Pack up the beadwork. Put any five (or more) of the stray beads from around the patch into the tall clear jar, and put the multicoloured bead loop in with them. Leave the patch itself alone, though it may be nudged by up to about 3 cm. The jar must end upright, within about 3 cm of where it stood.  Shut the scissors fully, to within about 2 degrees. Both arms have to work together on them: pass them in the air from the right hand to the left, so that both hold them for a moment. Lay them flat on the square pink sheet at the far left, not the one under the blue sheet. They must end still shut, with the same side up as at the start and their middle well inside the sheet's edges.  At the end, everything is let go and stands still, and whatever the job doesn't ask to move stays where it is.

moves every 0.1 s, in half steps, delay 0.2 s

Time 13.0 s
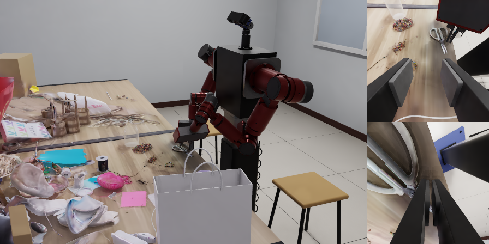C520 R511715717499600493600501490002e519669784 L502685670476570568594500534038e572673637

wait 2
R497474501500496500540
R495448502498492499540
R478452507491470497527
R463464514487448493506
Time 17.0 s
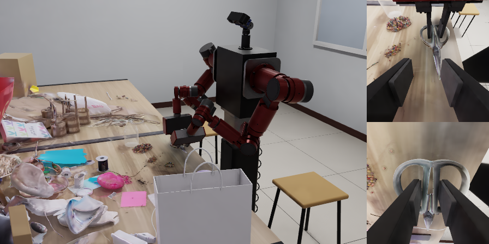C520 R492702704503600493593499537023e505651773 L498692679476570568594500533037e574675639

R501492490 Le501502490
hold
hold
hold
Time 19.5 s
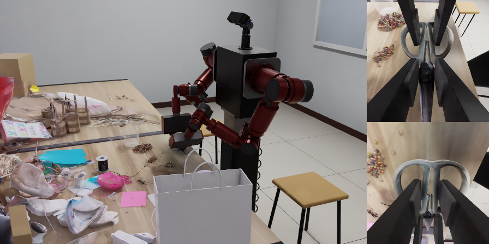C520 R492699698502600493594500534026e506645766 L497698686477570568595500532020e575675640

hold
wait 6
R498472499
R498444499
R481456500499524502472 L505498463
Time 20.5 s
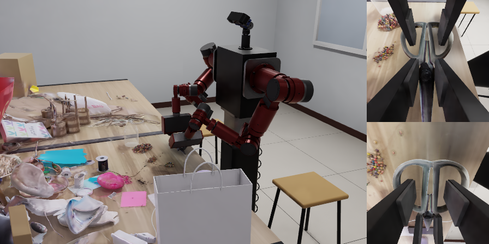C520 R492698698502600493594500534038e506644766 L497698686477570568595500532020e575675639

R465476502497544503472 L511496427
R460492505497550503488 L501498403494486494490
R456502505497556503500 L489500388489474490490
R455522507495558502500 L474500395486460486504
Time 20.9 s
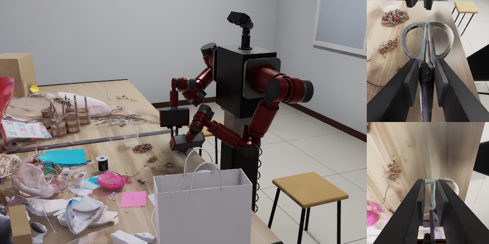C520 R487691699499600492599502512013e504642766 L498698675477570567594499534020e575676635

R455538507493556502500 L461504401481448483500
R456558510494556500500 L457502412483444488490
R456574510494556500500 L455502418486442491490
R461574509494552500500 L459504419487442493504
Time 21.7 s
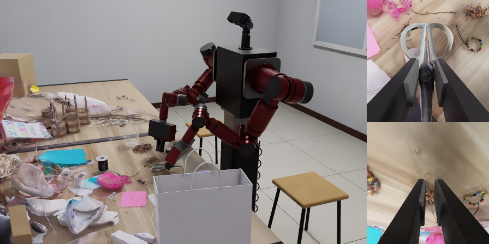C520 R469710701489598486577500436011e505649770 L482699633452585521539499592020e571673634

L460506422499444515490
L454510420500446517490
L447510417501446520504
L439518432501462515500e480490478
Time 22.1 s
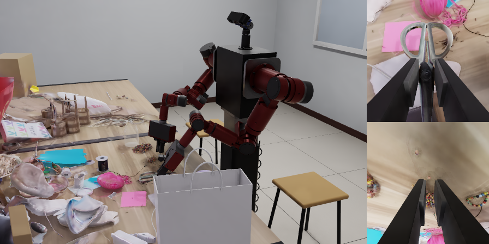C520 R469711701489598486576500436011e506650771 L472700615440580494493503600020e571673637

L430524445500476511490e469482461
L432526452498488506490
L433524468499496502504
Re490494503 L462512480
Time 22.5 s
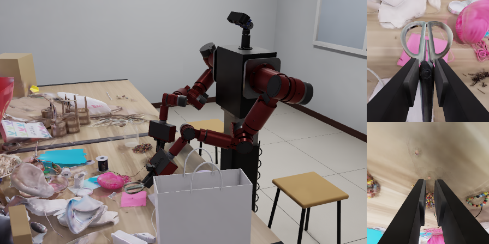C520 R469711701489598486576500435011e506650771 L457704601435573478467500595020e567670634

Re490494503 L492498493498500499490
R495498502
L500500500500500500504
hold
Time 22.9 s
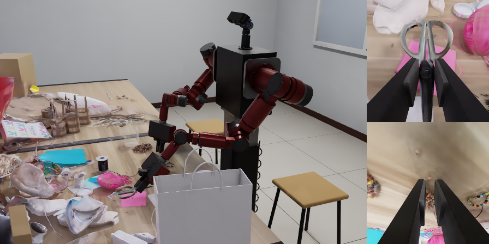C520 R468711701488598486576500435011e505650771 L451707598435573477466500594020e562666630

L500500500500500500490
hold
L500500500500500500504
hold
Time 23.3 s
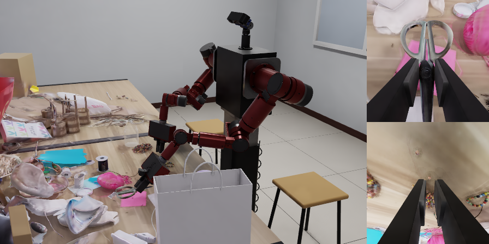C520 R469711701489598486576500435011e505650771 L451707598435573477466500594020e562666630

R499518497 L500522500500500500490
R496534494 L500546500
R499528497 L503540499498500499504
R500518500 L503526499
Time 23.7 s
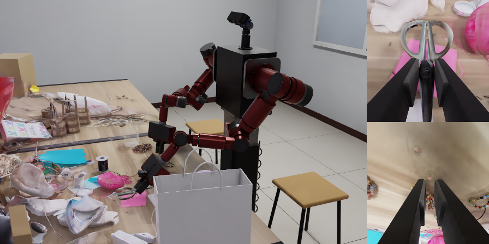C520 R468713700488598486576500435011e505650771 L451710598435572477466500594020e562666630

R501512498 L501514498501500498514
R501506498 L501504498501500498514
R500502500502500501489 L500500500500500500505
R500502500502500501489
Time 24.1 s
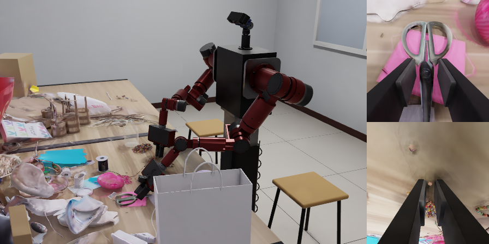C520 R468717700489598486576500435011e506649770 L451715598435573477466500594032e563667629

hold
hold
R500484500497500501500
R500468500494500504497e480512527
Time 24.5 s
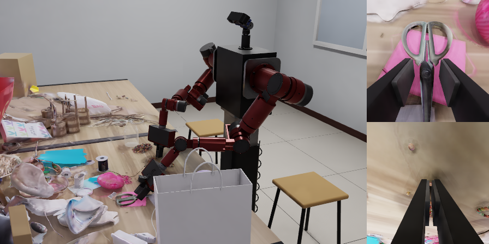C520 R468717700488598487576501435003e506649770 L451715598436573477466500594034e563667629

R500464500492500506497e481514529
R497466503494500506497
R499482502
hold
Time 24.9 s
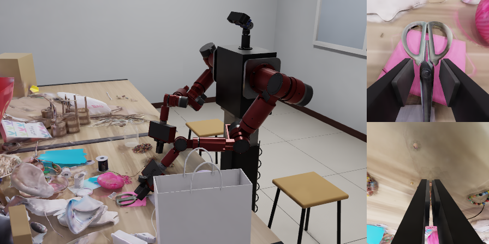C520 R468710700484597482576500435003e504651774 L451715598436573477466500594034e563667629

hold
hold
R477480522 L515482505
R455458543503500499497 L530466511
R432438565504500499497 L537458515
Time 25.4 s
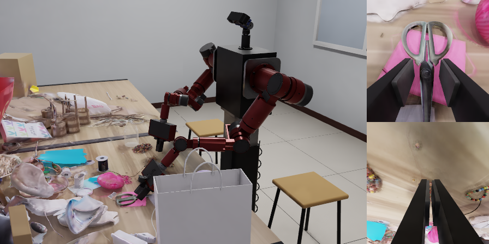C520 R467708701484597482576500435003e502651775 L452714598436573477466500594034e563667630

R417422579504500499497 L541452517
R408422586504500501497 L543450517
R405426587504502501497e458470528 L543450517
R404444589504502499497e467472522 L522472510
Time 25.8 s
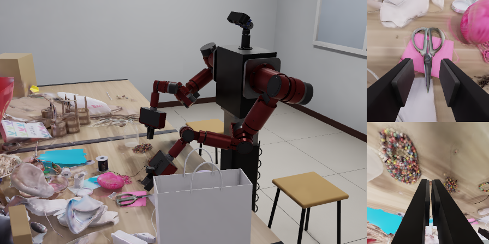C520 R452695716486598485577502436003e492647782 L460704600436573476466500594034e568671635

R410462585505500498497 L503494503e507506487
R421478578 Le504506482
R432488567504502501497
R463496538
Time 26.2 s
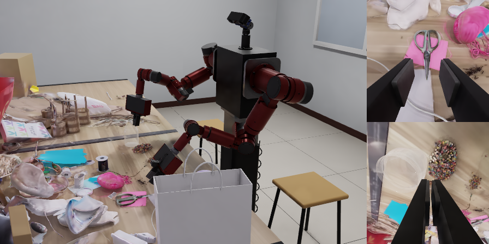C520 R433685735486598489577504436003e484641788 L464699602435573477466500594034e570672636

R490496509
hold
hold
hold
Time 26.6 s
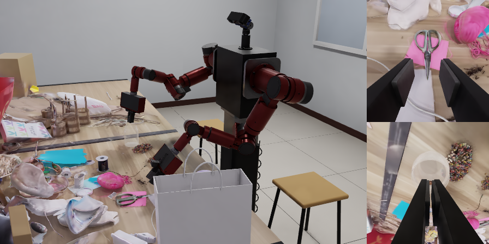C520 R426684741486599491576505435003e481638791 L464699602436573477466500594034e570672636

R502526501501500498497
R501552503
R499560502501500496497
R498558499504500495497
R496552499
R495550496
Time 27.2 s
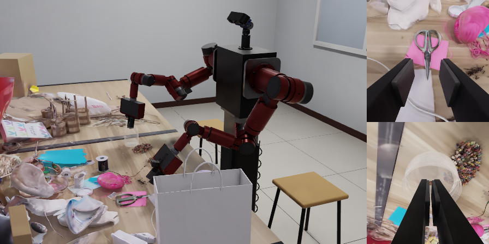C520 R426694741488599492576504435003e483641791 L464699602436573477466500594034e570672636

R498530499501500498514
R502508501501500498508
hold
hold
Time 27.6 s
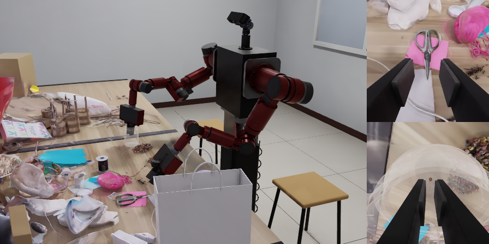C520 R425702741489599493576504435012e484641789 L464699602436573477466500594034e570672636

hold
hold
hold
hold
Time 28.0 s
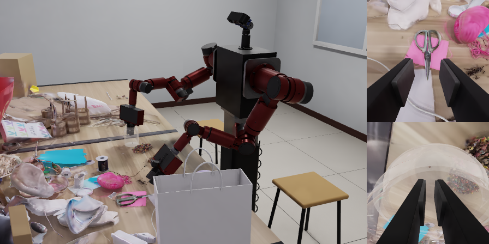C520 R425702741489599493576504435012e484641789 L464699602436573477466500594034e570672636

R503468503
R509438505499500502500
R510422495494498504500
R513416488492494506500
R539452457483482507500
R566492428475470506500
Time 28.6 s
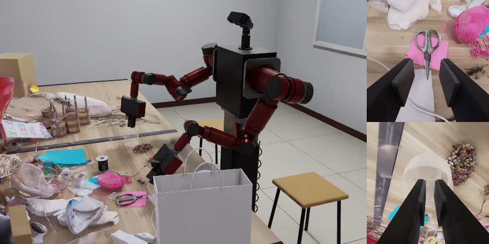C520 R428688740488599490577503437012e483641791 L464699602436573477466500594034e570672636

R574526424475468504500e547570493
R571542426475470504500e557572489
R572558428477472505500
R565570438481474506500
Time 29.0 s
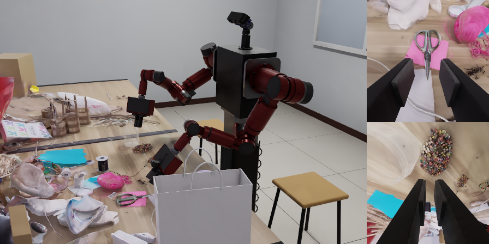C520 R440687726487595470589498454011e488651792 L464699602436573477466500594034e570672636

R563576442481476506500
R562578446480478508500
R555570454485482507500
R548562460487484506500
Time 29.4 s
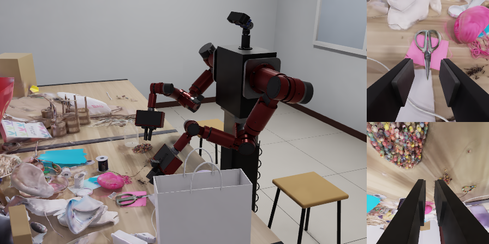C520 R453701711489587452596498473011e500663794 L464699602436573477466500594034e570672636

R526534480495492502500
R509512499e513506494
Re508504494
hold
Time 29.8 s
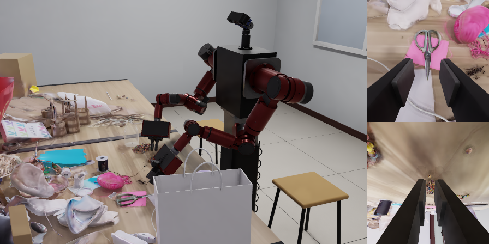C520 R460711705490583445598500482011e508669795 L464699602436573477466500594034e570672636

hold
hold
R497514490
R495528479
R498522482
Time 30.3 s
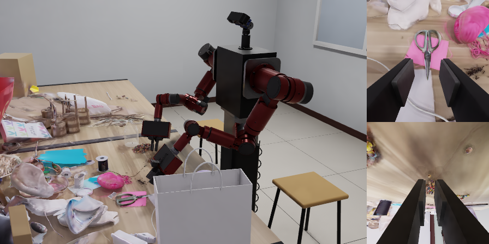C520 R460711704490583445598500482011e508669794 L464699602436573477466500594034e570672636

R500514489
R498510493
R499506496
R501502496499498502488
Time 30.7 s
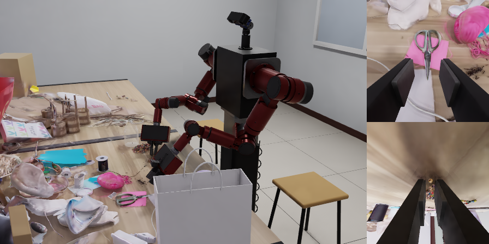C520 R460716701490583445598500482011e508668792 L464699602436573477466500594034e570672636

R503500499499498502488
hold
R498500499
R498484499491500501500
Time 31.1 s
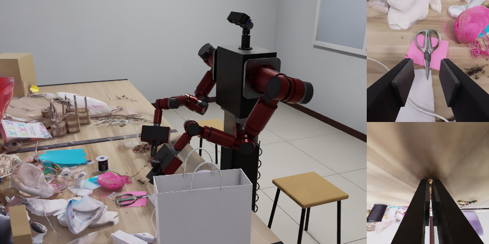C520 R460716700490583445598500482003e509668792 L464699602436573477466500594034e570672636

R500466500484500503497
R499466502482502502497
R500466500482500502497
R499482502491500501497
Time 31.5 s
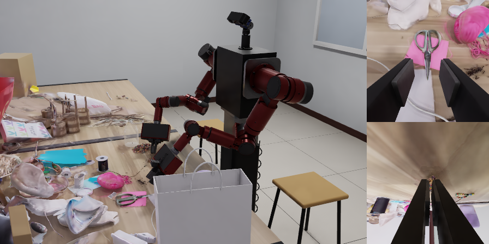C520 R460711700489578438598500482003e510670794 L464699602436573477466500594034e570672636

hold
hold
hold
R496492505500482517497
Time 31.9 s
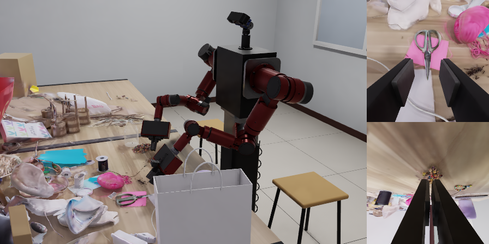C520 R460708700488574434598500482003e511672797 L464699602436573477466500594034e570672636

R492484512501464534497
R483478519501450549497
R479472524502436565497
R470468536515440559497
R462464546526448552497
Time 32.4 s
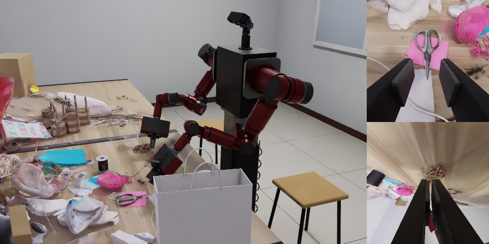C520 R458703702488570430594531515003e506670803 L464699602436573477466500594034e570672636

R456454546529456542497
R455456548533464531497e442448490
R457454544535464527497e447442481
R460454541534462525497
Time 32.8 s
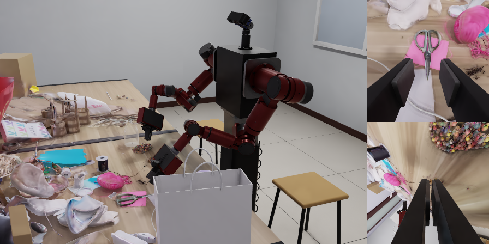C520 R451696712488580441564552556003e494662808 L464699602436573477466500594034e570672636

R454458545533466520497
R453462549533470516497
R444468561536476513497
R433474574540482508497e477442462
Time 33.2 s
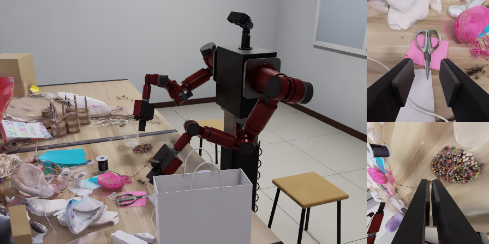C520 R442688723488591460536541584003e484649804 L464699602436573477466500594034e570672636

R433494574537492503497e490458458
R443514565532502501497
R466540537518502498497
R490562505505500498497
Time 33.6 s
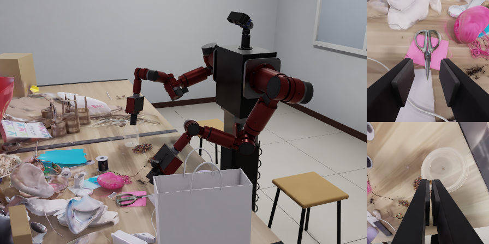C520 R429686739487598487525516595003e479638798 L464699602436573477466500594034e570672636

R498568495503500497497
R496564494e522512463
R498534495501500498514e516510474
R506512494499500496508
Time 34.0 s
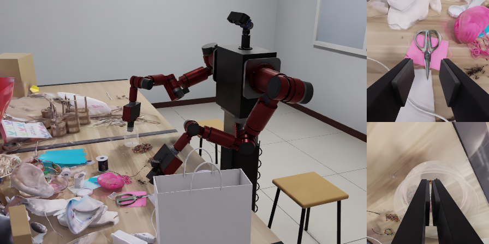C520 R425699741488599492526511596003e481638793 L464699602436573477466500594034e570672636

hold
hold
hold
hold
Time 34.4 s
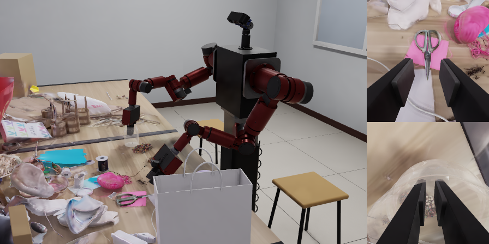C520 R425702741490599493526510596012e482639790 L464699602436573477466500594034e570672636

R505466504499500502500
R510434508499500504500
R508422494494508504500
R511416481490516505500
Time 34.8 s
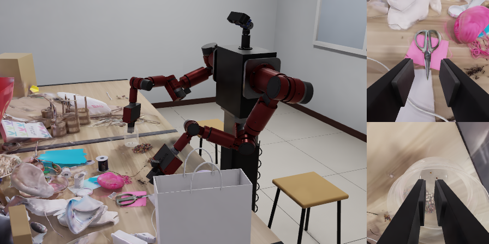C520 R426697741489599492526510596011e482639792 L464699602436573477466500594034e570672636

R526452450483534500500
R538494422476552496500e532528458
R547514415476554491500e543538450
R554522409474554489500
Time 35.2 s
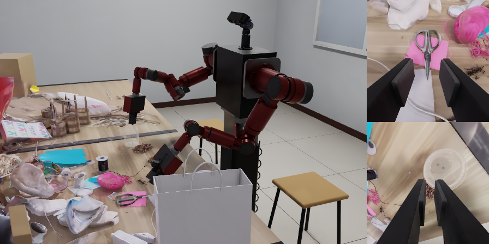C520 R430684734485598485546520586011e482639792 L464699602436573477466500594034e570672636

R550530414477554487500
R549538416476552485500
R549544416476552485500
R550550418476552483500
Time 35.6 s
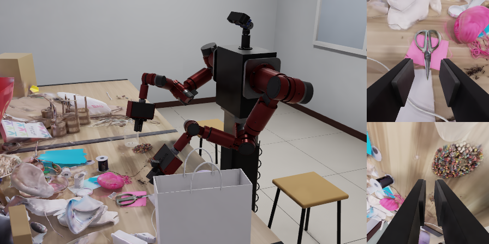C520 R440689715484595473580529553011e491646783 L464699602436573477466500594034e570672636

R551550416475552480500
R551550416476550479500
R550550418476550477500
R550550418475550476500
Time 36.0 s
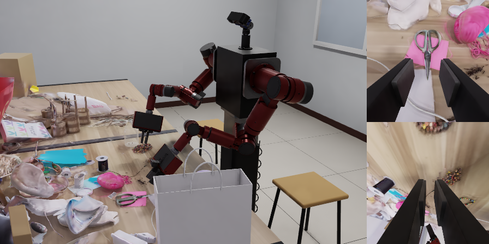C520 R449699696482591462597523509011e501652776 L464699602436573477466500594034e570672636

R548544426476544477500
R543540434480538478500
R525522464490520488500
R511506493
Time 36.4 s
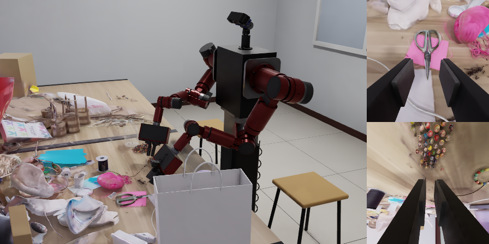C520 R458708679481585451595504470011e510653770 L464699602436573477466500594034e570672636

hold
hold
R500516500
R502530501
R504528501
